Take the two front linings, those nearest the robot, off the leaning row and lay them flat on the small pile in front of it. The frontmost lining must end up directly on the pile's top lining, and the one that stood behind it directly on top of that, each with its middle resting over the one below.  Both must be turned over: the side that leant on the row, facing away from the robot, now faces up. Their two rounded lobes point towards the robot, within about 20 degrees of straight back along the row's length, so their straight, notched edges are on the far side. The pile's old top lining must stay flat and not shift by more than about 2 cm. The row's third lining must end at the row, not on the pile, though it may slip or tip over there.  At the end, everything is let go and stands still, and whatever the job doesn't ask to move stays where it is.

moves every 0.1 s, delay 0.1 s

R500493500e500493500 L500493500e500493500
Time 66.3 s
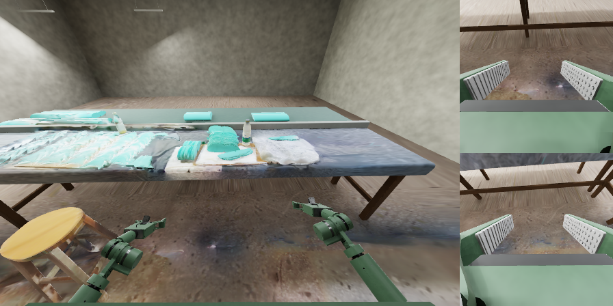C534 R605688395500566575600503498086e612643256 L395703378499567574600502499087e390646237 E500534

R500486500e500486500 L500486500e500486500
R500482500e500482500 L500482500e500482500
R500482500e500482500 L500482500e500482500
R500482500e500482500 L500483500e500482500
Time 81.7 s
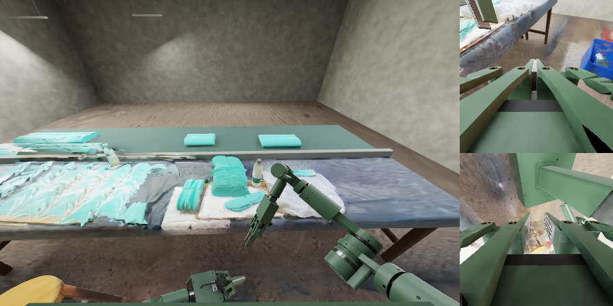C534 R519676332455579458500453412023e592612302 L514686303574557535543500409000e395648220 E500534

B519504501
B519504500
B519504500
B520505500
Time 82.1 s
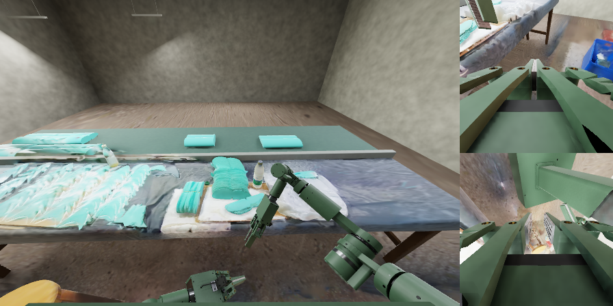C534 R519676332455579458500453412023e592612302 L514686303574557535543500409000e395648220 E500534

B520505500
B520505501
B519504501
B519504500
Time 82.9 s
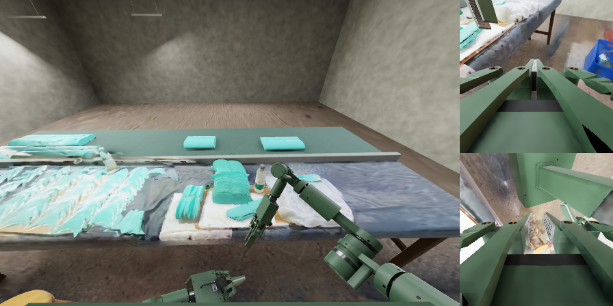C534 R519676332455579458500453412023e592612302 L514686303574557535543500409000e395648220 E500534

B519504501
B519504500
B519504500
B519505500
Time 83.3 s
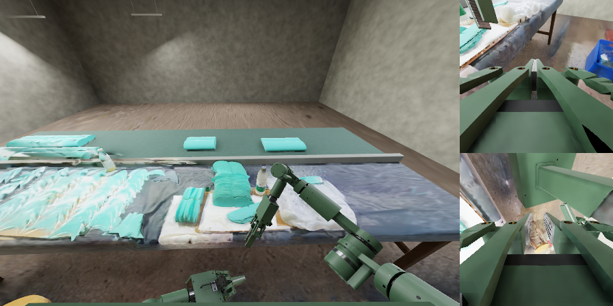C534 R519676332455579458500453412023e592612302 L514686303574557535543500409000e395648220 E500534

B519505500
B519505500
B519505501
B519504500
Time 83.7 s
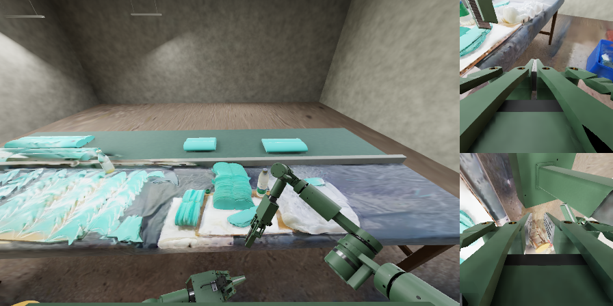C534 R519676332455579458500453412023e592612302 L514686303574557535543500409000e395648220 E500534

B519504500
B519504500
B519504501
B519505501
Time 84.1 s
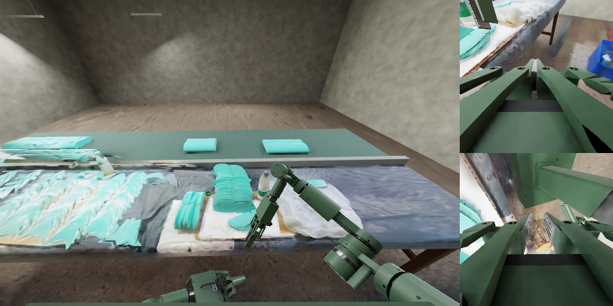C534 R519676332455579458500453412023e592612302 L514686303574557535543500409000e395648220 E500534

B519505500
B519505500
B519505500
B519504500
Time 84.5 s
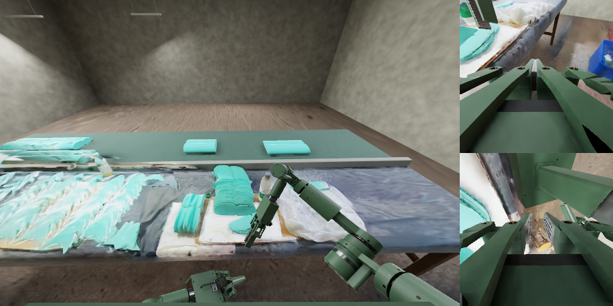C534 R519676332455579458500453412023e592612302 L514686303574557535543500409000e395648220 E500534

B520504500
B520504501
B520505501
B519505500
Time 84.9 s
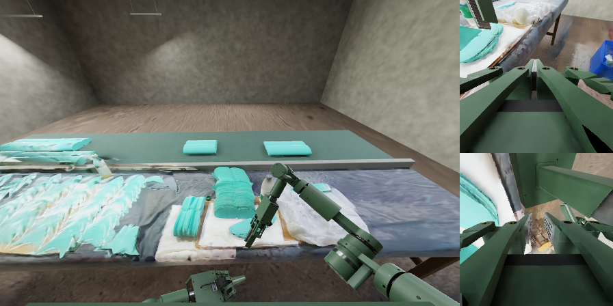C534 R519676332455579458500453412023e592612302 L514686303574557535543500409000e395648220 E500534

B519505500
B519504500
B519504500
B519504500
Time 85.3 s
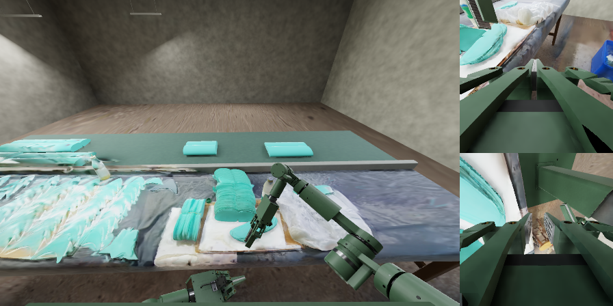C534 R519676332455579458500453412023e592612302 L514686303574557535543500409000e395648220 E500534

B519505500
B519505500
B519505501
B519504500
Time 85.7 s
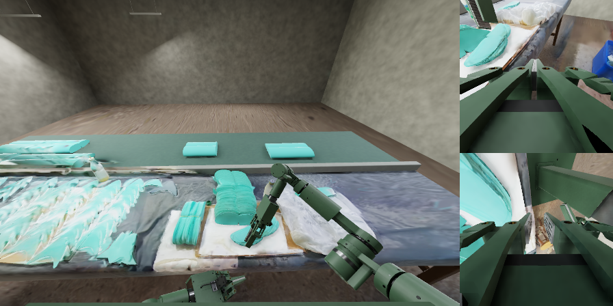C534 R519676332455579458500453412023e592612302 L514686303574557535543500409000e395648220 E500534

B519504500
B519504501
B519505501
B519505500
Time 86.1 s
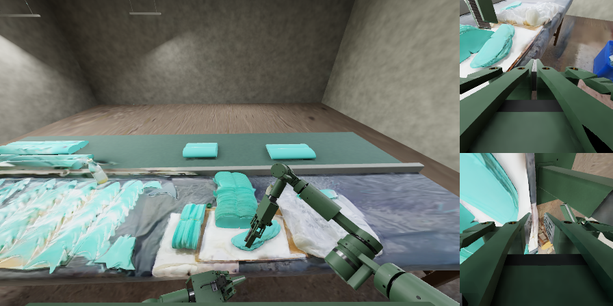C534 R519676332455579458500453412023e592612302 L514686303574557535543500409000e395648220 E500534

B519505500
B519504500
B519504500
B519504501
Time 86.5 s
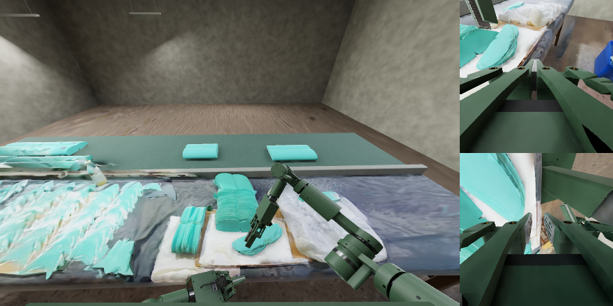C534 R519676332455579458500453412023e592612302 L514686303574557535543500409000e395648220 E500534

B519505501
B519505500
B519505500
B519505500
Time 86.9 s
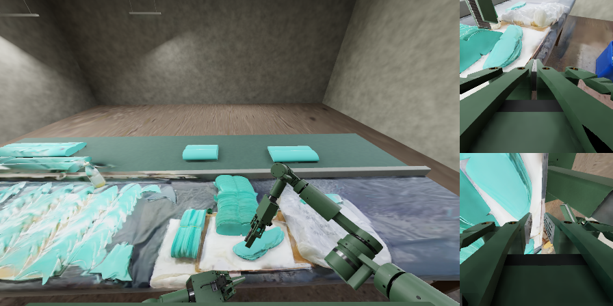C534 R519676332455579458500453412023e592612302 L514686303574557535543500409000e395648220 E500534

B519504500
B519504500
B519504501
B519504501
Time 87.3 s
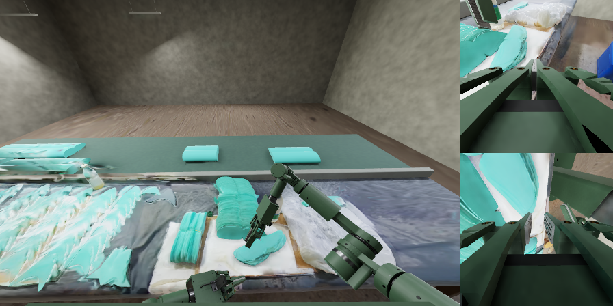C534 R519676332455579458500453412023e592612302 L514686303574557535543500409000e395648220 E500534

B520505500
B520505500
B520505500
B519505500
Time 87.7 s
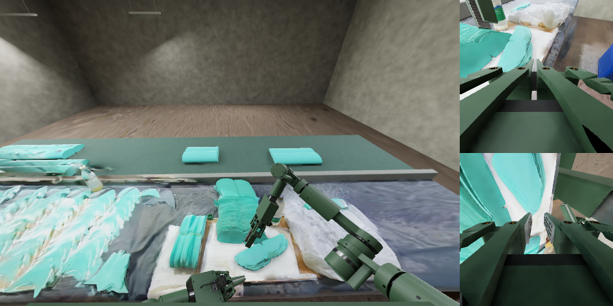C534 R519676332455579458500453412023e592612302 L514686303574557535543500409000e395648220 E500534

B519504500
B519504501
B519504501
B519505500
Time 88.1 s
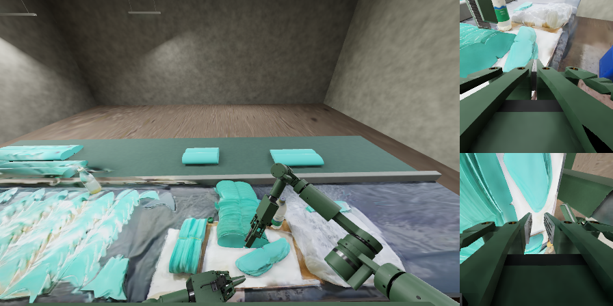C534 R519676332455579458500453412023e592612302 L514686303574557535543500409000e395648220 E500534

B519505500
B519505501
B519504500
B519504500
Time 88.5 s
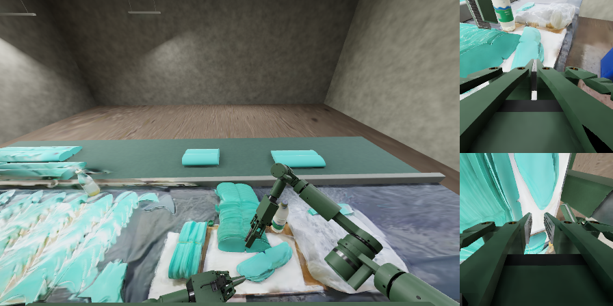C534 R519676332455579458500453412023e592612302 L514686303574557535543500409000e395648220 E500534

B519504501
B519505500
B519505500
B519505501
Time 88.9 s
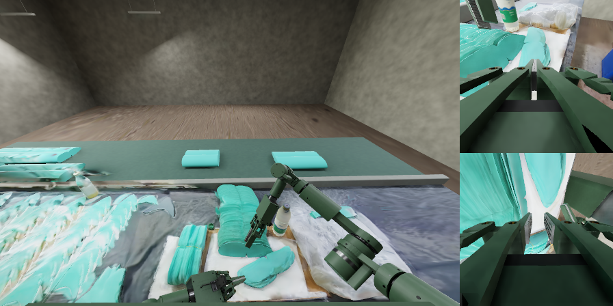C534 R519676332455579458500453412023e592612302 L514686303574557535543500409000e395648220 E500534

B519504500
B519504500
B519504500
B519505500
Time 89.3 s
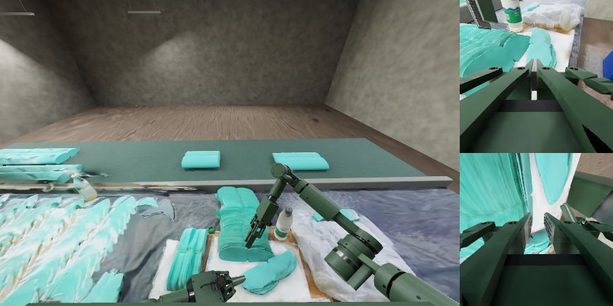C534 R519676332455579458500453412023e592612302 L514686303574557535543500409000e395648220 E500534

B519505500
B519505501
B520504501
B520504500
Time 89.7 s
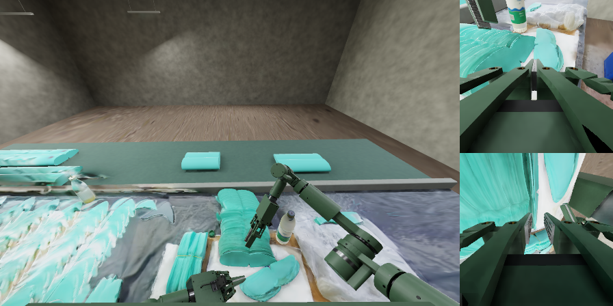C534 R519676332455579458500453412023e592612302 L514686303574557535543500409000e395648220 E500534

B519504500
B519505500
B514504500
B509503500
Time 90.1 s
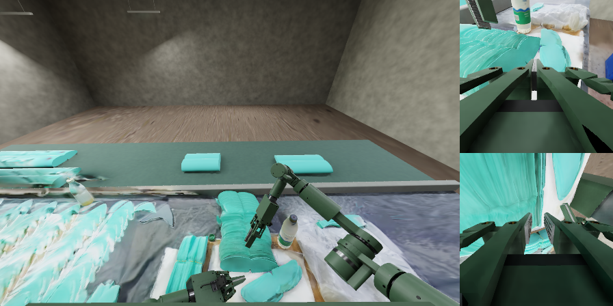C534 R519676332455579458500453412023e592612301 L514686303574557535543500409000e395648220 E500534

B505502500
hold
hold
hold
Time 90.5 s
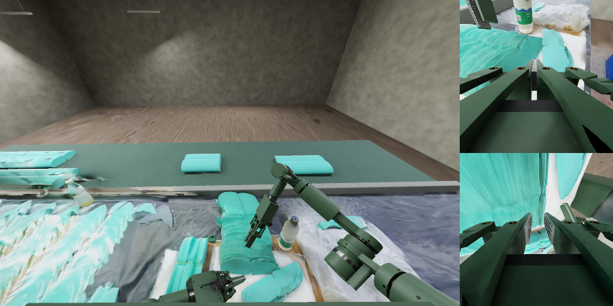C534 R519676332455579458500453412023e592612302 L514686303574557535543500409000e396648221 E500534

hold
R499496502 L502506505
R499492504499499500500 L505513510
R499494502 L508520516500499500500e516501504
R499498501 L510524520e520501506
L506515517
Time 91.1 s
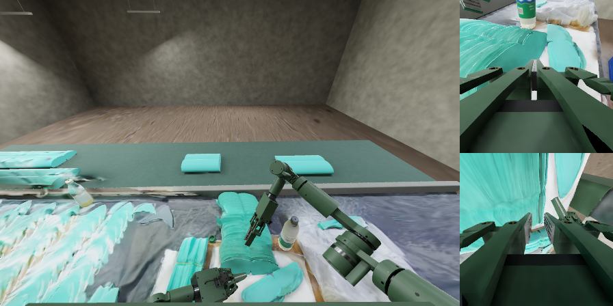C534 R519674333455579457501453412023e591610304 L517695310574557535543500410000e399648224 E500534

L501506516
L500501512
L500499508e507499502
L500500504e507499498
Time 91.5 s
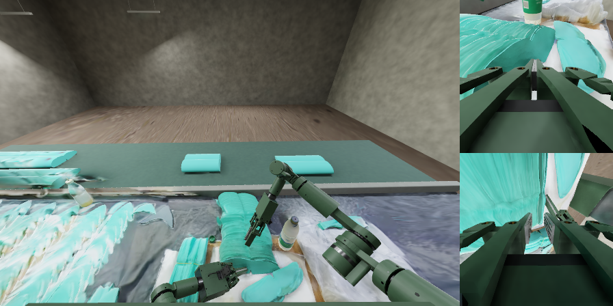C534 R519674333455579457501452412023e591610304 L517696315574557535543500410000e401649228 E500534

hold
L500481511
L500462523
L500475516
